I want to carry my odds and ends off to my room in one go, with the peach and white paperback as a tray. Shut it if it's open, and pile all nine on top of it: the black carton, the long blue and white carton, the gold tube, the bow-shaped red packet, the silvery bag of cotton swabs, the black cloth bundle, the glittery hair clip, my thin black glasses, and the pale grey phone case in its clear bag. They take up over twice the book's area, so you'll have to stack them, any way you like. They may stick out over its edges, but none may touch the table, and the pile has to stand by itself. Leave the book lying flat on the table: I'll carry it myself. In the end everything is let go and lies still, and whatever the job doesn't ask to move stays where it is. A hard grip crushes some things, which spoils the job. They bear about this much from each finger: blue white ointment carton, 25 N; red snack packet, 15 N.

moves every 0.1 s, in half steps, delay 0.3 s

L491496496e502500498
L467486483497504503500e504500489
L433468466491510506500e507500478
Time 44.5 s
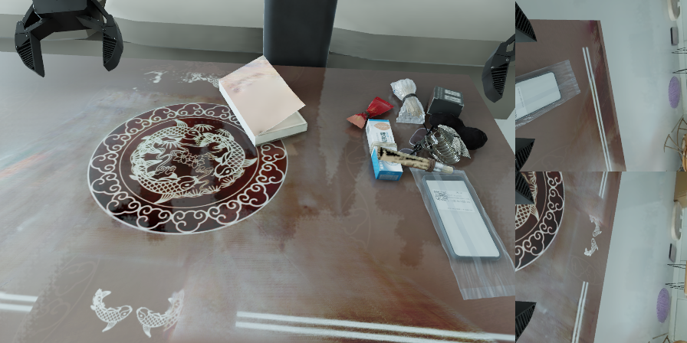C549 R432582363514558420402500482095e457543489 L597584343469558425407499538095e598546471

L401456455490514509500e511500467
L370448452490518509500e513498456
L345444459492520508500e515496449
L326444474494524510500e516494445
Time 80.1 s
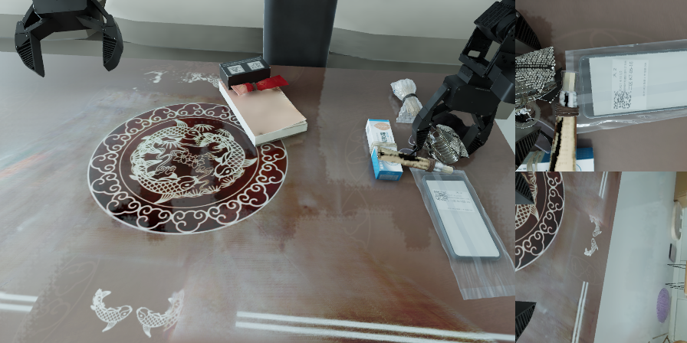C549 R432582363514558420402500482095e457543489 L589625369484596478402487513077e641509431

L459408511498510500500
L440428524498518500500
L414460544498528502500
L401482553498534502500
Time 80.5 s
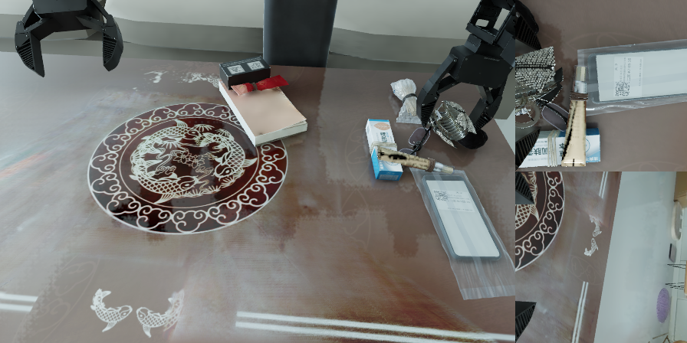C549 R432582363514558420402500482095e457543489 L585609372485596478402488515077e644505432

L388494567500538502500
L388496567498538502500
L389496564498536502500
L389496564500536500500
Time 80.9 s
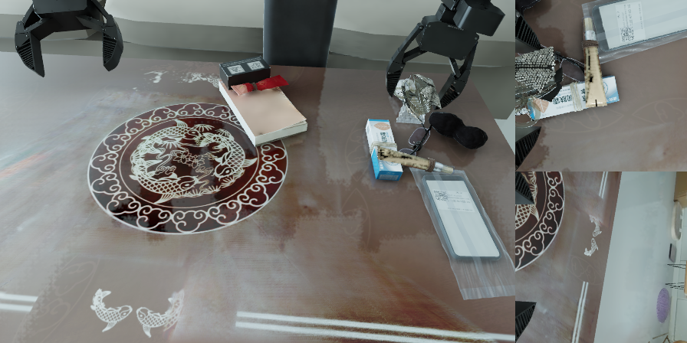C549 R432582363514558420402500482095e457543489 L566605384479596483408487537077e642506430

L389496562500538500500
L391496562498538502500
L393496563498536500500
L392496566498536500500
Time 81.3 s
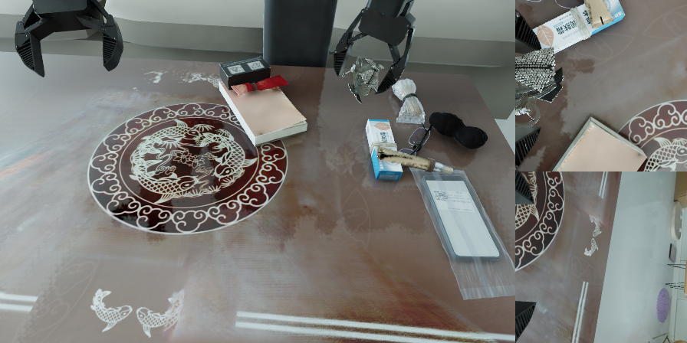C549 R432582363514558420402500482095e457543489 L544604398475596489421486560077e631514424

L389496564500536502500
L395500561500536500500
L395500561498536500500e394530483
L395498561498536500500e389524488
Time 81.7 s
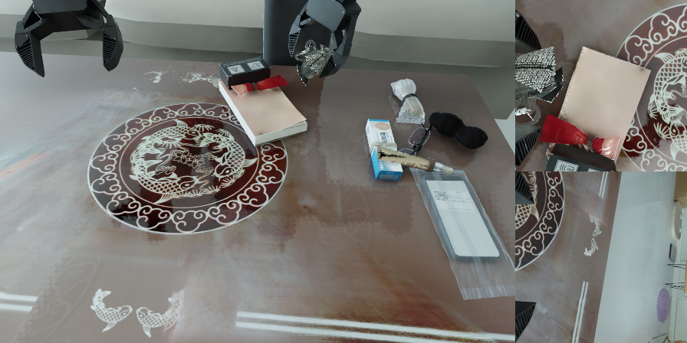C549 R432582363514558420402500482095e457543489 L522604412473596496440486578077e614521418

L408498556500530500500
L420500547498526500500
L445500529498520500500
L462498521500514500500
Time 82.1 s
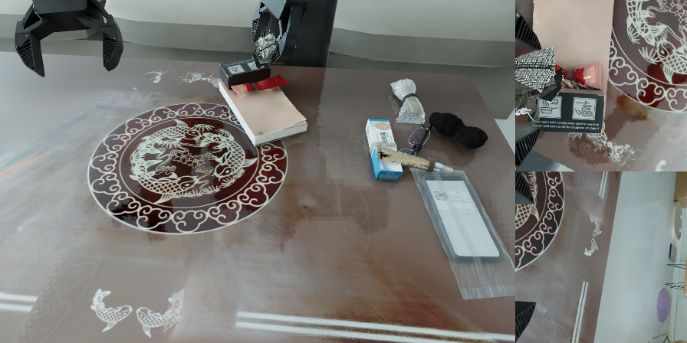C549 R432582363514558420402500482095e457543489 L501604426472596503461486591077e595526415

L482500502
L491500498
L499500494
hold
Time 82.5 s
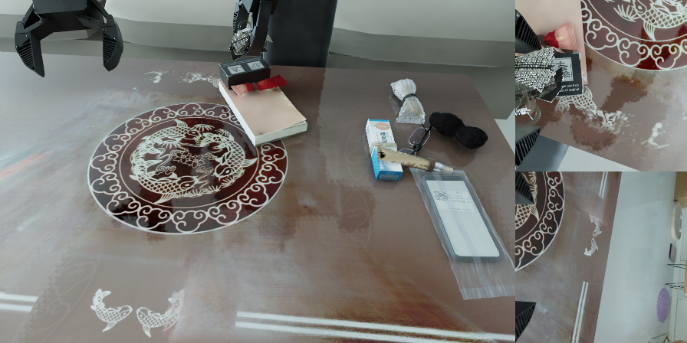C549 R432582363514558420402500482095e457543489 L492604431473596506471486595077e584526414

L499498496
L499498496
hold
hold
hold
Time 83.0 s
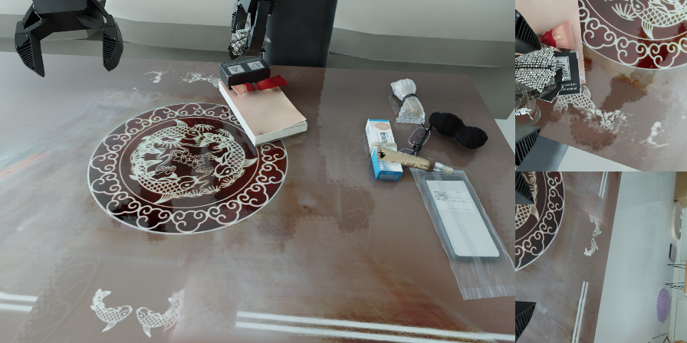C549 R432582363514558420402500482095e457543489 L492604430473596506471486595077e583526414

hold
L500510500
L500518500
L502518500
L500514502
L500514502
L501514504
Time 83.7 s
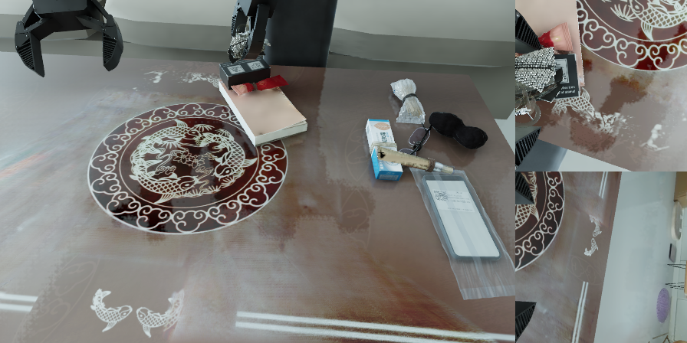C549 R432582363514558420402500482095e457543489 L492606430473596505471487595077e583526414

L501516504
L499514504
L501508504500500500516
L501504504500500500516
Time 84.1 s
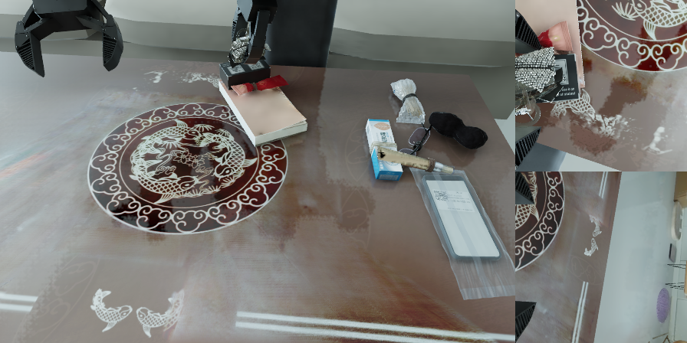C549 R432582363514558420402500482095e457543489 L492609429473596505471487595077e583527414

L501502504502498500513
L501502504502498500506
hold
hold
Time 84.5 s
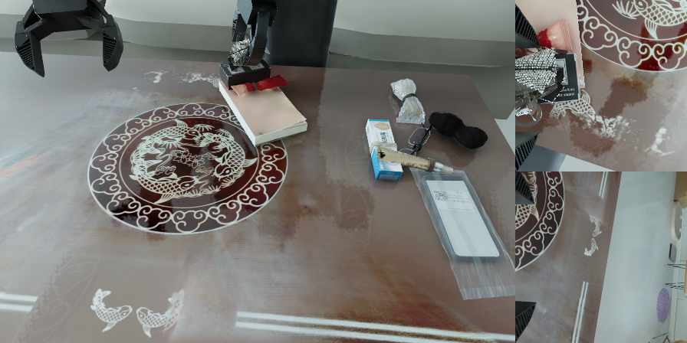C549 R432582363514558420402500482095e457543489 L492610430473596505471487595091e582527415

hold
hold
hold
hold
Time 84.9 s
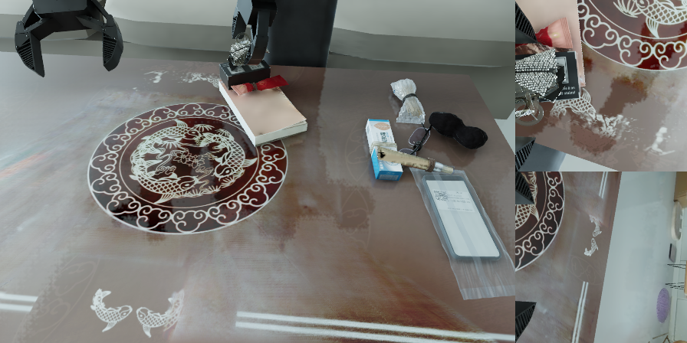C549 R432582363514558420402500482095e457543489 L492610430473596506471486595093e583527415

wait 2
L502478498
L503456497
L508428488
L512412483
L533432464495506505495
L554460449494512508495
L584484429494514508495
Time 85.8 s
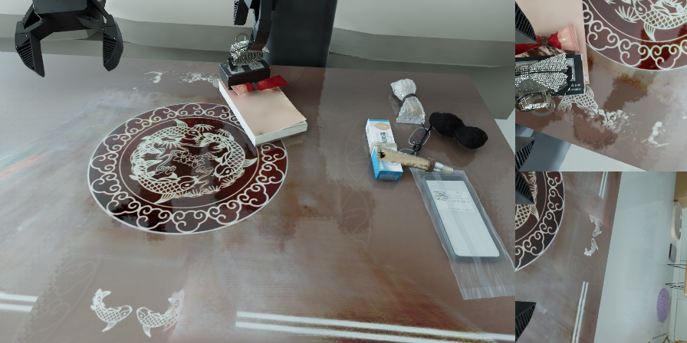C549 R432582363514558420402500482095e457543489 L494597429473596506470485594093e587524412

L595490421492516510490
L604496415492516510490
L603494419492516510490
L605494419492516510490
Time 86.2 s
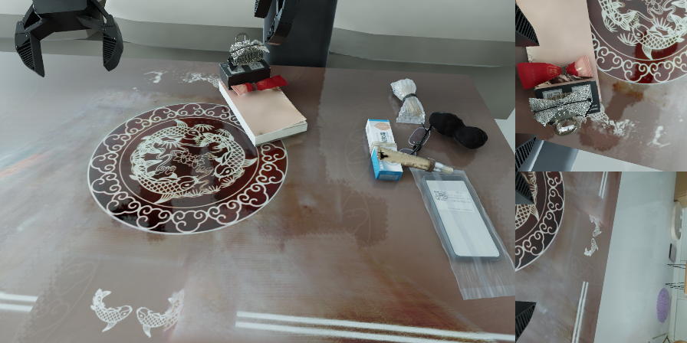C549 R432582363514558420402500482095e457543489 L510593417468594506480487597087e603517409

L605496423494516510490
L607504420492516508490
L607512422494516508490
L608524424495514507490
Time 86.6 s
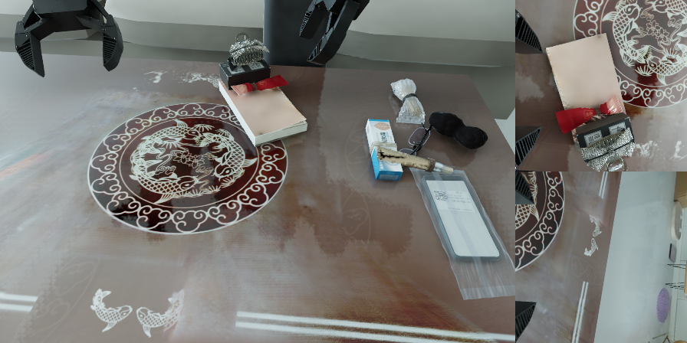C549 R432582363514558420402500482095e457543489 L530592400460591506493490599074e625504411

L609532420495512505490
L608544424495510505490
L604552425495508505490
L605560429497510505490
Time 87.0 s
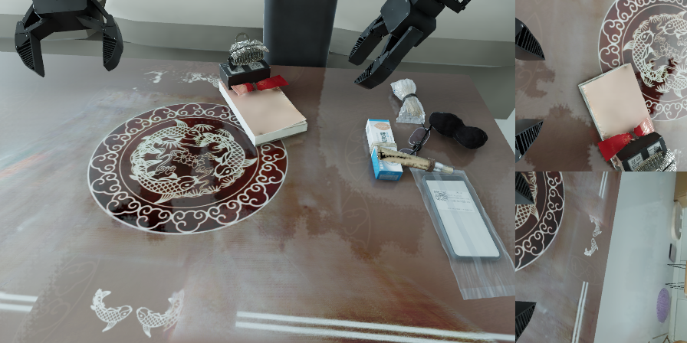C549 R432582363514558420402500482095e457543489 L551596384454589508506494600061e638496417

L603564431497510503490
L590558436497508503490
L580552447498506502493
L559536460498504500500
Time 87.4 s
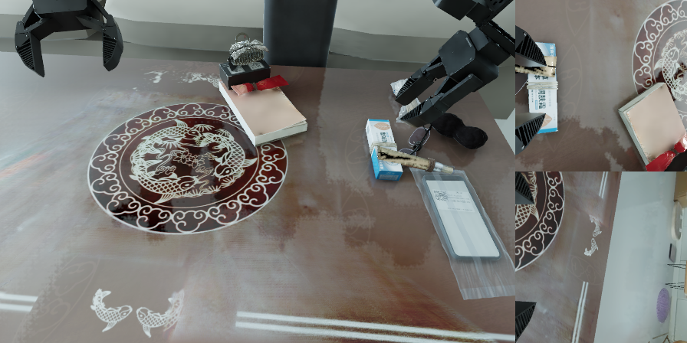C549 R432582363514558420402500482095e457543489 L570606369450586508514499599049e638498419

L543526472500502500500
L520514487
L507508496
hold
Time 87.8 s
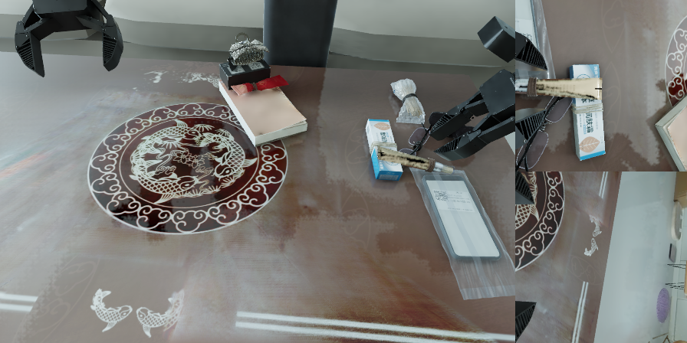C549 R432582363514558420402500482095e457543489 L582613360448585510518500598042e632504416

hold
hold
hold
hold
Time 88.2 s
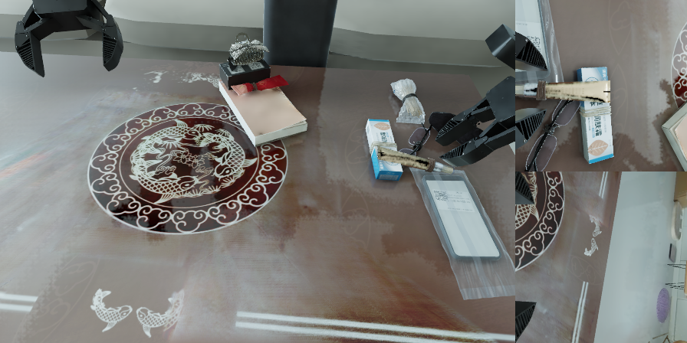C549 R432582363514558420402500482095e457543489 L583614360449585510518500598042e629507415

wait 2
L491514504
L481526508
L479528509
L491518506
L497516503
L496516501
L495516503
